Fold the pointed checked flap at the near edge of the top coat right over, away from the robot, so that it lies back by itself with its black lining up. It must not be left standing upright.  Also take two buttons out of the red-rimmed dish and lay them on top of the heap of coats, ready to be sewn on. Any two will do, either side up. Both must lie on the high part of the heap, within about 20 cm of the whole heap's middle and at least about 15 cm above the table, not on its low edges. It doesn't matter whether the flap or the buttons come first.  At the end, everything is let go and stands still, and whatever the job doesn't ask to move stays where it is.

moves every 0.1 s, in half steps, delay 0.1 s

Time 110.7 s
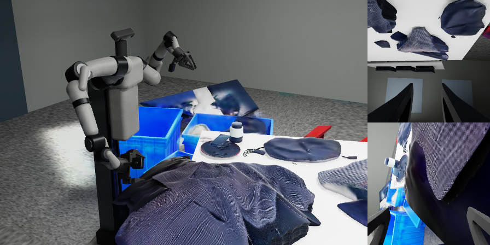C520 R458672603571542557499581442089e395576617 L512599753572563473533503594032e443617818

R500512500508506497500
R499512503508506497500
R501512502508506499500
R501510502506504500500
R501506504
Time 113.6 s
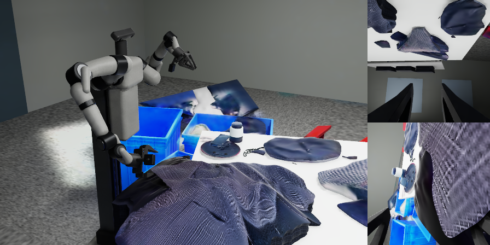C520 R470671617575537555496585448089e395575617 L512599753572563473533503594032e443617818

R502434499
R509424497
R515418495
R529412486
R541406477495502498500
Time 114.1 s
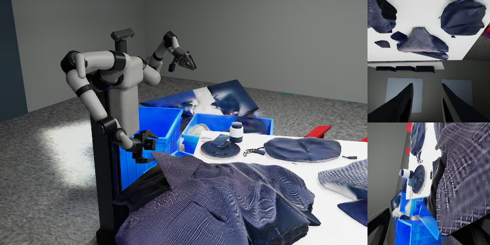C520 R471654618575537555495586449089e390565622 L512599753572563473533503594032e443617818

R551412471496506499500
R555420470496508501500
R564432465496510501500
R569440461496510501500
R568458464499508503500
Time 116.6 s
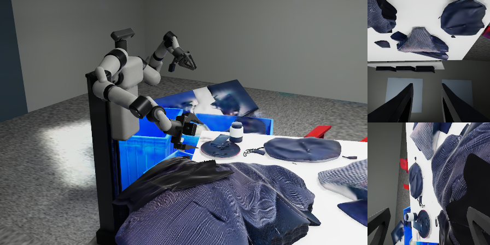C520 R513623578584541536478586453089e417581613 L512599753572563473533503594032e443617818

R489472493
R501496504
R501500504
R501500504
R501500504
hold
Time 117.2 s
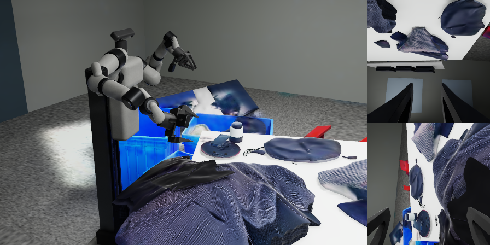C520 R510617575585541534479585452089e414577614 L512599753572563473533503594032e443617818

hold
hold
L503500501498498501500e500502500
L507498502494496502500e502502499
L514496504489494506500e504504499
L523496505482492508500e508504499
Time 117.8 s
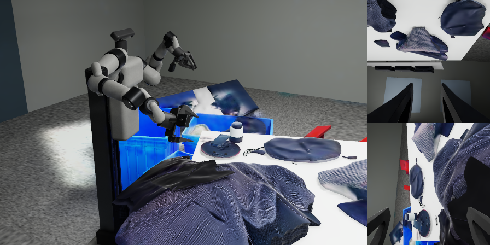C520 R510617576584541535479585452089e414577614 L513599753572564472532505595032e444618818

L532494508476488510500e508506499
L539494508473486514500e510508499
L546494511469482515500e514510497
L553494513464480517500e516512497
L558498516460478520500e516514497
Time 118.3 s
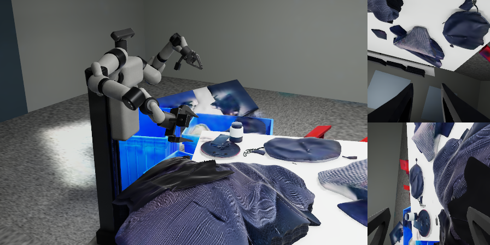C520 R510617576584541535479585452089e414577614 L523599754567566466517530594032e446619817

L566502519459476523500e520514495
L570508520457474523500e521514493
L576516522456470526500e521516493
L579526521457470528500e523516492
L582538522457468530500e525516491
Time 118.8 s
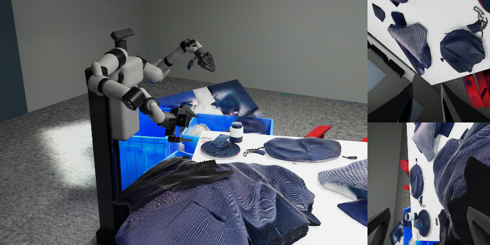C520 R510617576584541535479585452089e414577614 L543605759560567456481565574032e452623816

L582548522458466532500e526516489
L581560518461464533500e525516487
L577572515463464534500e527516486
L571584509468464535500e528516484
L565598505470464536500e528516484
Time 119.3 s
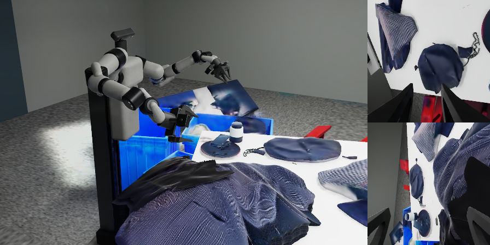C520 R510617576584541535479585452089e414577614 L563624764552571452439570537032e458626813

L554606498475464536500e529514481
L544614493480464539500e529512481
L531618485485466537500e531512479
L519620481490468537500e528510477
L505620477494470536500e528510477
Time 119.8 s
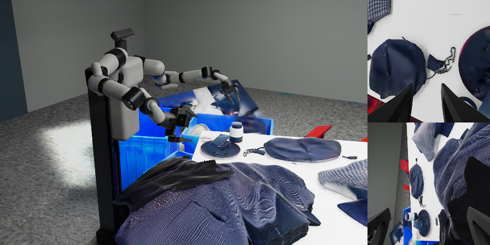C520 R510617576584541535479585452089e414577614 L572654762541579455412548506032e464629809

L494618477499472534500e526508478
L482612472505474532500e526506476
L472606474509476531500e524506477
L464596476512480528500e522504478
L459588480515482524500e520502478
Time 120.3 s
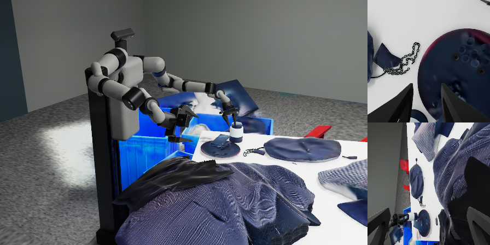C520 R510617576584541535479585452089e414577614 L566687757522592467403518484032e470631804

L455578482518484521500e521500480
L454566484519486517500e519500481
L456554490518490515500e517500481
L458546496517492513500e515500482
L463538496517492511500e514498485
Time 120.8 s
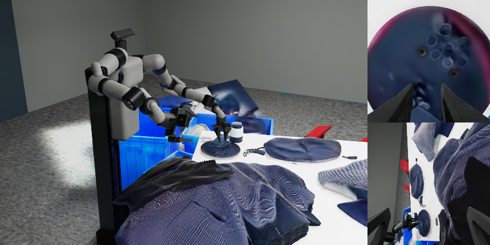C520 R510617576584541535479585452089e414577614 L552707756507599485404503473032e474632799

L467530497515494507500e512498485
L473520497515496505500e511498488
L480514498512498504500e509498490
L488508496507498502500e506498492
L494502496e505498496
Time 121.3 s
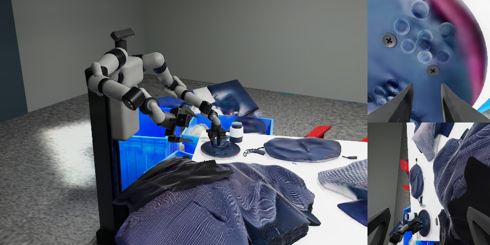C520 R510617576584541535479585452089e414577614 L543715757500600499405500468032e476631796

L501498496e503500497
L500498494
L500498494
L501498496
L501498496
L501498496
L501498496
L501498496
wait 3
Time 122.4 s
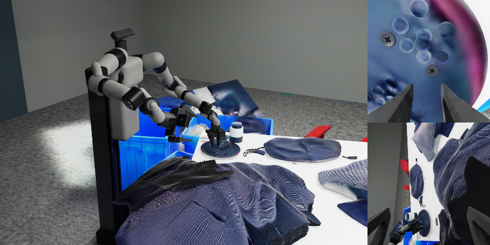C520 R510617576584541535479585452089e414577614 L543715757501600500405500468032e477631796

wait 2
L494512496501502502500
L488524491501504502500
L491532493
L497532499
L497528503
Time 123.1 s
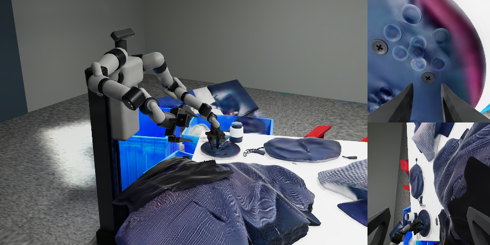C520 R510617576584541535479585452089e414577614 L542718755500600500405500469032e477633794

L496524501
L500518500
L501514502
L501512502
L499512503
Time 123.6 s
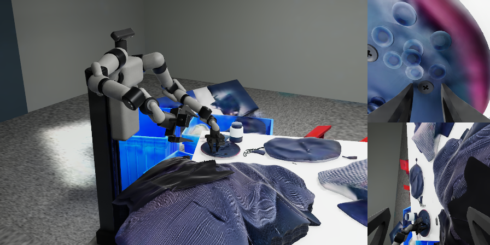C520 R510617576584541535479585452089e414577614 L542723755499600500405499469032e476635793

L499510503499502498495
L501508502501502497495
L501504504501500497495
L501504504500500500495
L501504502500500500495
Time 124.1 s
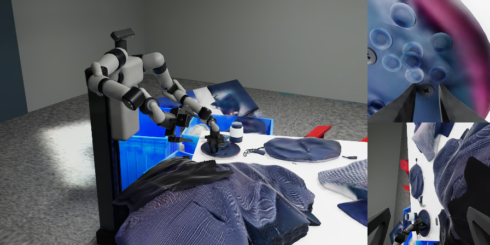C520 R510617576584541535479585452089e414577614 L542724755500600500405500470024e476636793

L499504503500500500495
L499504503500500500495
L499504503500500500495
L497504503500500500495
L496504501500500500495
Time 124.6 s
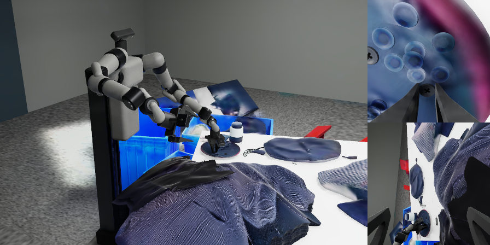C520 R510617576584541535479585452089e414577614 L542724755500600500405500470018e476636792

L496502501500500500495
L501496502500500500509
L504490501
L506476500
L509462501
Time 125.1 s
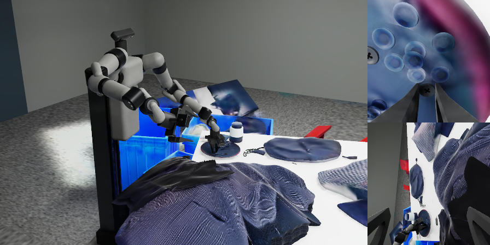C520 R510617576584541535479585452089e414577614 L542723755500600500405500470018e476635793

L510436503
L509418501
L507444502
L506476504
L497496503
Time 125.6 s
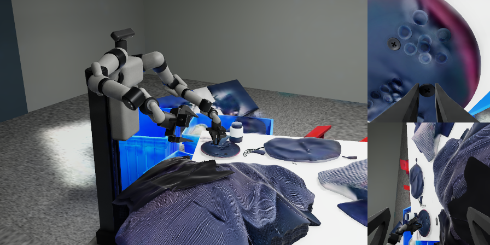C520 R510617576584541535479585452089e414577614 L544711754502600499404502471018e478629797

L497498503
L496498501
L496498501
hold
hold
hold
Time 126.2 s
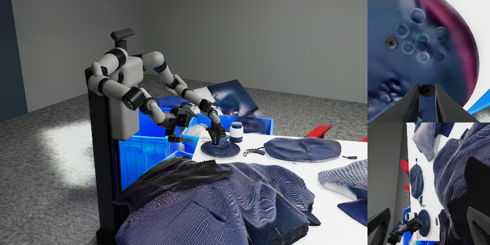C520 R510617576584541535479585452089e414577614 L543711755501600500405500470018e478628797

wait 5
L497478492500506500500
L495454485499512498500
L496432472501518496500
L496424465500520494500
L491420450500522494500
L490418442502524493500
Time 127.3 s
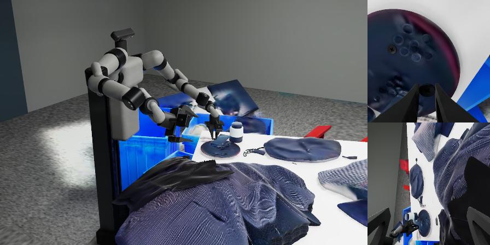C520 R510617576584541535479585452089e414577614 L540696747502600499401501485018e481620799

L488422430500526494500
L490424423499526492500
L486432418499526492500
L482438407497526492500
L486448412495522493500
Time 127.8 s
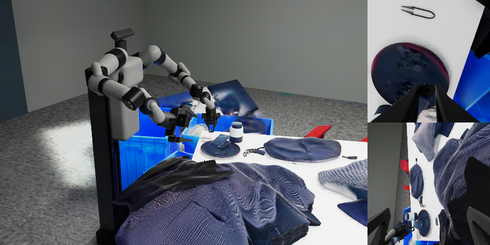C520 R510617576584541535479585452089e414577614 L535682731505600500400505505018e486611797

L489456419495520493500
L488464430498518494500
L486468429498518494500
L488468428498518494500
L486472431498518494500
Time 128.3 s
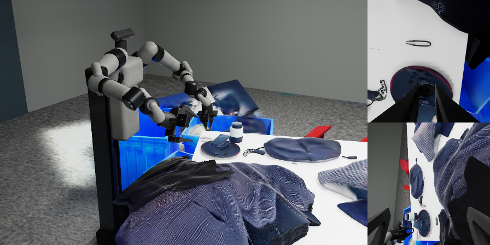C520 R510617576584541535479585452089e414577614 L529672712508600498403508523018e492608787

L486474429498518494500
L484476425498518494500
L485478427499518496500
L484480425499518496500e519480447
L484482425498518494500e519480445
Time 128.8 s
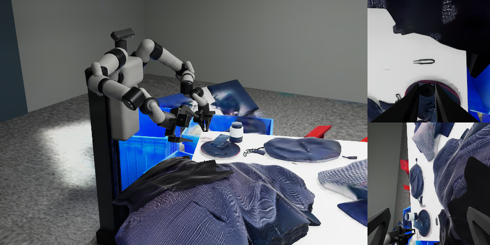C520 R510617576584541535479585452089e414577614 L525668698510599497407510536018e496606777

L486478422497520492500
L485480421495520493500
L481486422498520494500
L478488425499520496500
L477486423499520496500
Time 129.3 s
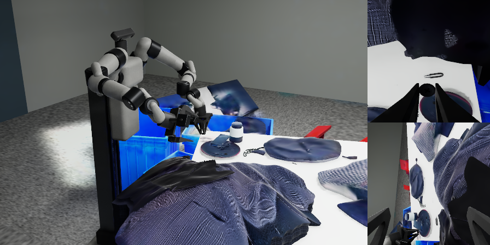C520 R510617576584541535479585452089e414577614 L521665681512599495414513549018e500603764

L479488421498520494500
L477492423498520494500
L475494422497522497500e501488442
L477494421499522496500e498486439
L481492422498520494500
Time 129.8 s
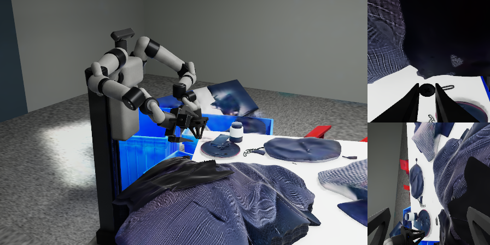C520 R510617576584541535479585452089e414577614 L516664664513599493422515561018e500602751

L476494419496520495500
L475500422496520495500
L475502424496520495500
L473504423497520497500
L472510421497520497500
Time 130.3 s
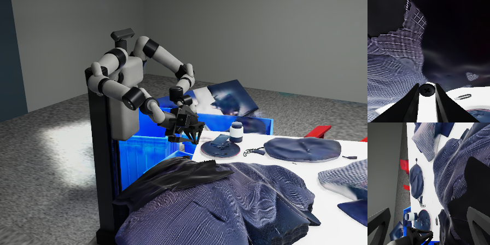C520 R510617576584541535479585452089e414577614 L511664646516598490434518573018e498602735

L473510423497520497500
L471514423497516497500
L473518423497512497500
L474516437497508499500
L473520442496506499500
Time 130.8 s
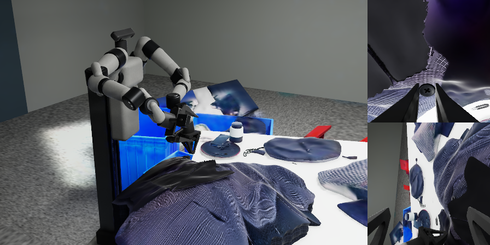C520 R510617576584541535479585452089e414577614 L507669631516598490442518579018e492604723

L477528440496504499500
L480534454
L479528465
L486520477
L491516486
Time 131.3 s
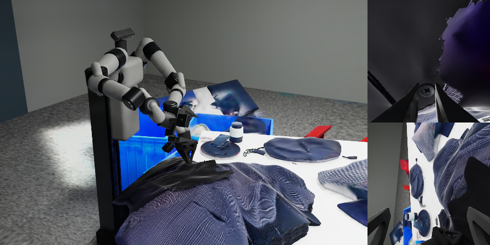C520 R510617576584541535479585452089e414577614 L504676622516598489442518579018e486607714

L496510489
L497508491
L495506491497502499514
L493504492497502499513
L492506496498502501508
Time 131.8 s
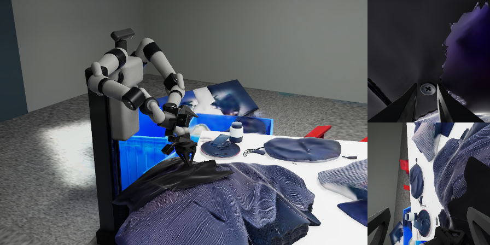C520 R510617576584541535479585452089e414577614 L505677621518598488443520579026e485608713

L491508499
L490506497
L490506497
L490494501
L489482504
L489450517
L502422529
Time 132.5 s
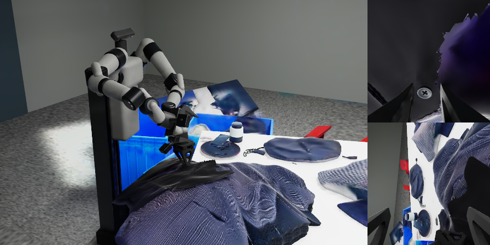C520 R510617576584541535479585452089e414577614 L501675621515598487444519580030e486608714

L512444521
L514480510
L512498504
L509496501
L506494500
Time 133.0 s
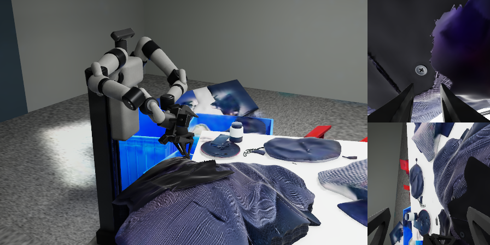C520 R510617576584541535479585452089e414577614 L501667625517598487444520581030e490604718

L504494499
L504494499
L504494499
L502496499
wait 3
L512496528
L524492555
L527496554
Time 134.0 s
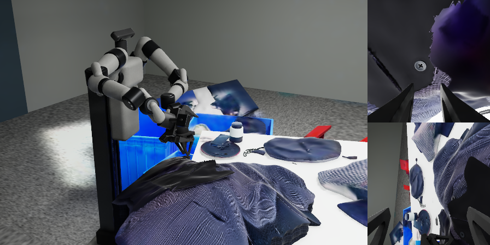C520 R510617576584541535479585452089e414577614 L502666627516598486444521581030e491604721

L531502557503500501500
L524500562
L526498569503502503500
L531504572
L533504569503502503500
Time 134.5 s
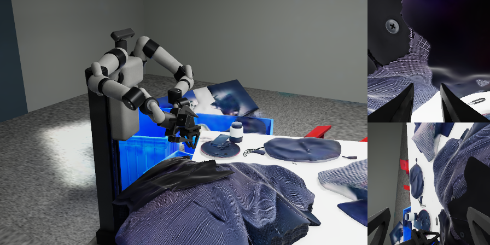C520 R510617576584541535479585452089e414577614 L509665643515598488444518581030e498603736

L528506569
L533508569503502501500
L530510568503502503500
L531506563
L531508563501502502500
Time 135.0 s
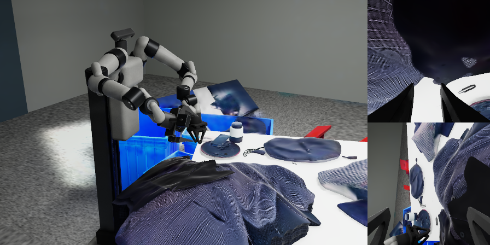C520 R510617576584541535479585452089e414577614 L516667661512599492444513582030e501601752

L529512566
L531512565
L529514564501502502500
L527518565
L526520563499502504500
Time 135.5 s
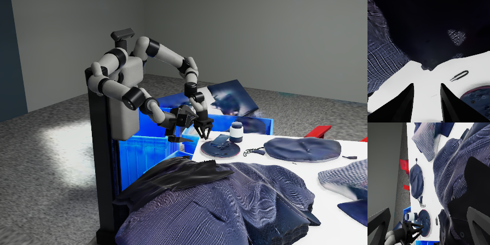C520 R510617576584541535479585452089e414577614 L525669679511599493445511583030e500598767

L524522564500502506500
L527522565
L526522563501502502500
L526524563501502504500
L526524561
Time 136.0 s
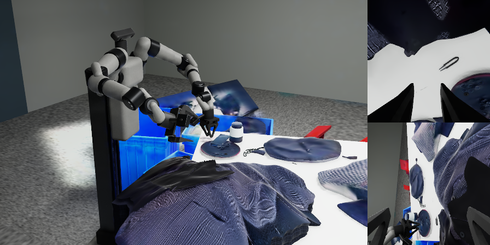C520 R510617576584541535479585452089e414577614 L532673695507600495446508584030e497596779

L529528564501500504500
L527532565
L527532560501502504500
L524532562
L526532561499500504500
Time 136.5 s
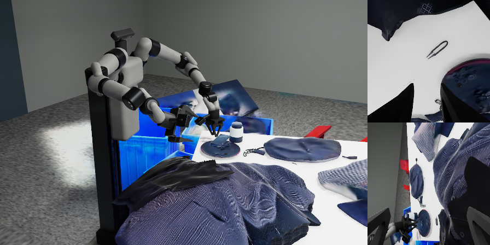C520 R510617576584541535479585452089e414577614 L539679710505600497447505584030e495595785

L526534561499500504500
L525536559501502504500
L522540556
L524542555501502502500
L524542557501502504500
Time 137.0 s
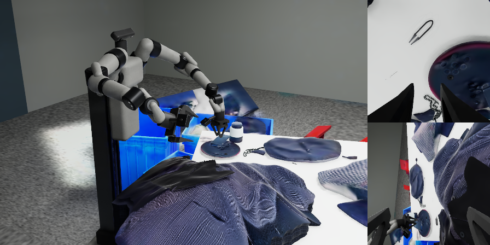C520 R510617576584541535479585452089e414577614 L546686725502600499447502585030e493596789

L524544555
L522546552499502504500
L518550547
L518554540
L513558531
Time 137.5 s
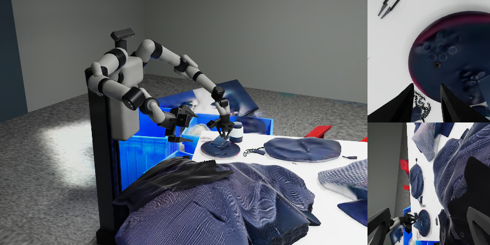C520 R510617576584541535479585452089e414577614 L555697742501600501447499585030e493601788

L511556526
L503540514
L498538501
L500538494
L499540496
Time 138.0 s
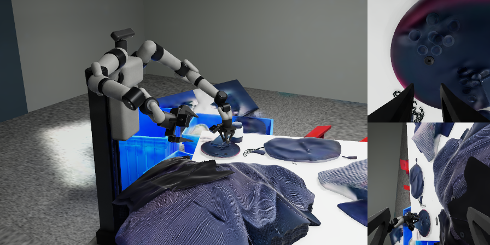C520 R510617576584541535479585452089e414577614 L558706748501600501447500585030e494607786

L493534498
L494528494
L497522492
L495520493
L495520491
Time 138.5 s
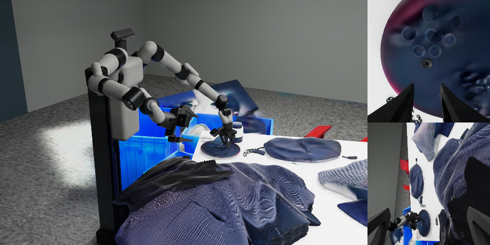C520 R510617576584541535479585452089e414577614 L559711750500600501447499585030e494610783

L495520491
L495520491
L493518492
L492512490
L492508490
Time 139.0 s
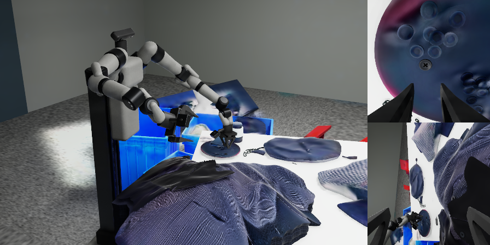C520 R510617576584541535479585452089e414577614 L559714751500600501447499585030e495612781

L494506489
L494506489
L494506489
L495506493
L496504495
hold
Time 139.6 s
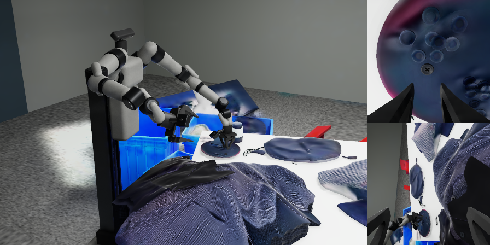C520 R510617576584541535479585452089e414577614 L559714750500600500448500585030e495613780

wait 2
L497516499500504500500
L497530497500508500500
L494536496
L494532494
L498522494
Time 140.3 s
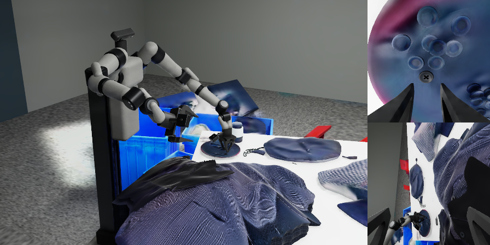C520 R510617576584541535479585452089e414577614 L558720750500600500451500587030e495616778

L499518496
L499514498
L499512498
L499508498
L499508498
